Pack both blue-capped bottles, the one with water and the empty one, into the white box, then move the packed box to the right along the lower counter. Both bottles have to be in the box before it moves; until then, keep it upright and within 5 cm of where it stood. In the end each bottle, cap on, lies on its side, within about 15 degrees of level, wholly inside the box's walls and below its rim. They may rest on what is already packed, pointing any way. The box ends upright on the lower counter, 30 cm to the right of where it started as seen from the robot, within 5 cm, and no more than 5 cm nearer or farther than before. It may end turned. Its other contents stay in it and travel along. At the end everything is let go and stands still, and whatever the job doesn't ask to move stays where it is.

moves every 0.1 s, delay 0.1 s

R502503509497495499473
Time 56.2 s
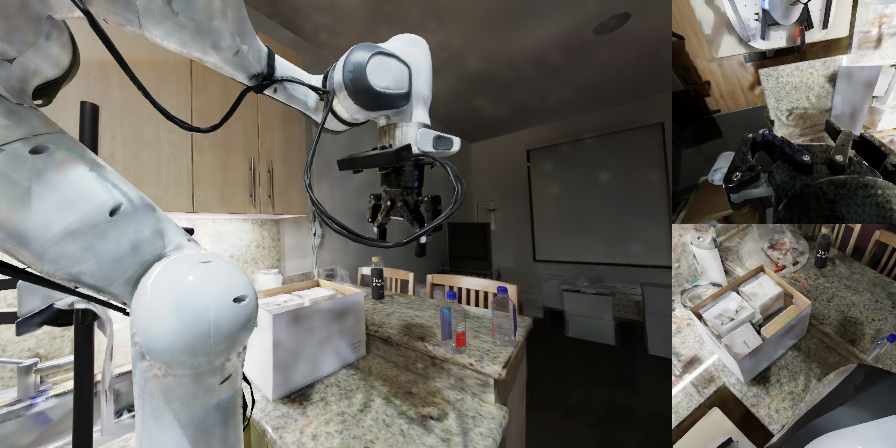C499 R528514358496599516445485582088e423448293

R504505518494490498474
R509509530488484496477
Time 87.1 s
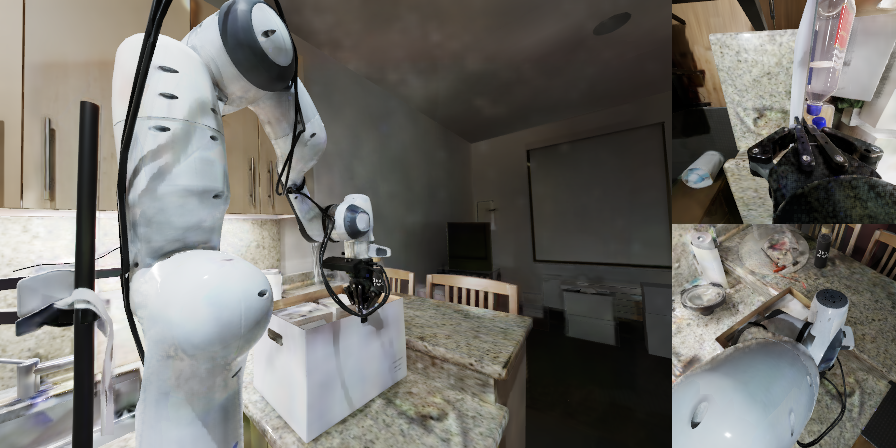C499 R517566417500600497435502576004e461438334

R513484494
R513484494
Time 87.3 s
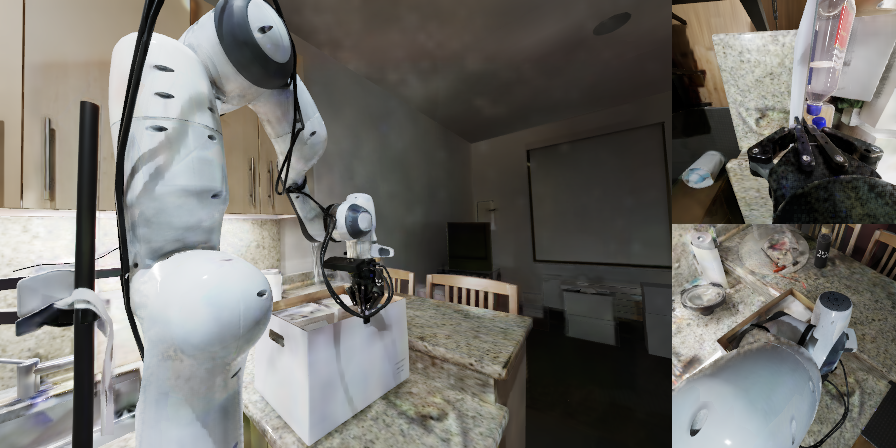C499 R518566416500600497435502576004e460438333

R513484494
R513484493
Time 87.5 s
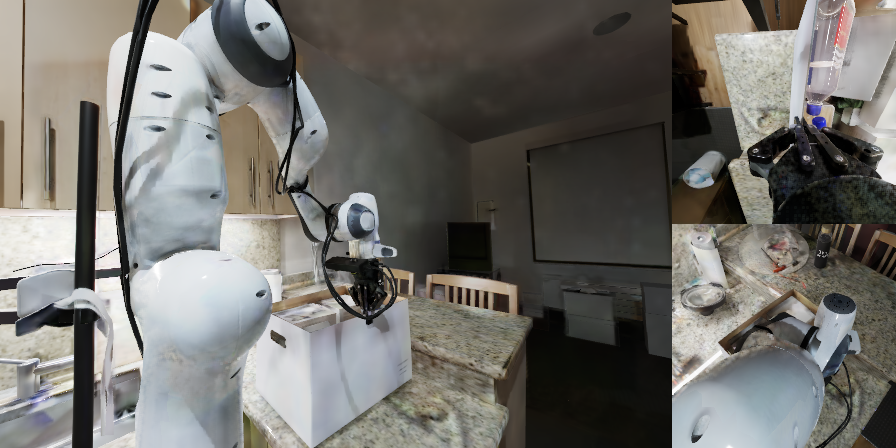C499 R520565414500600497435502576004e460437333

R513484493
R513484493
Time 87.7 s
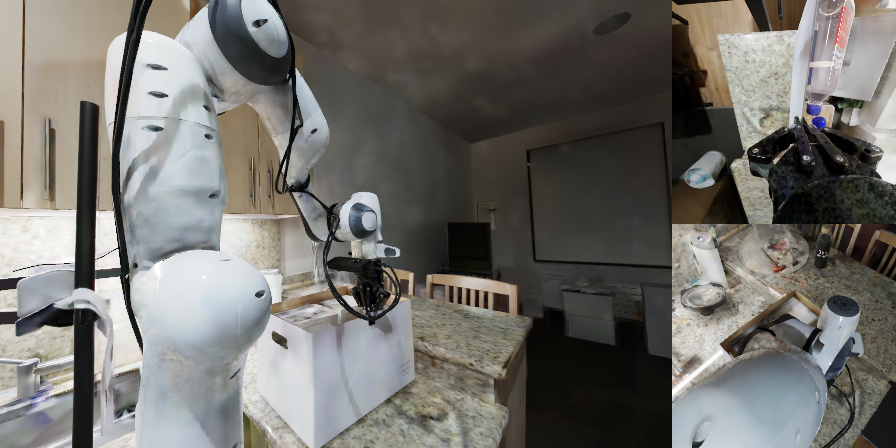C499 R521565412500600497435502576004e460437332

R513485494
R513485494
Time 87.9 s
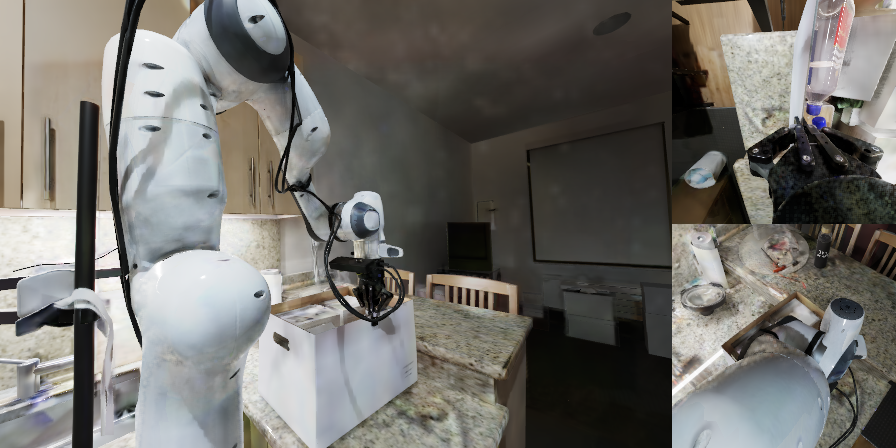C499 R523565410500600497435502576004e460437331

R513484493
R514484493
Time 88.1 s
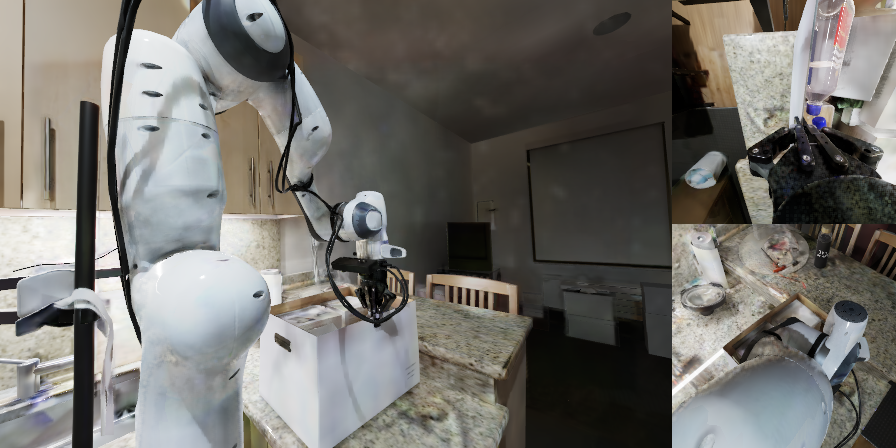C499 R524565408500600497435502576004e460437331

R514484493
R514484493
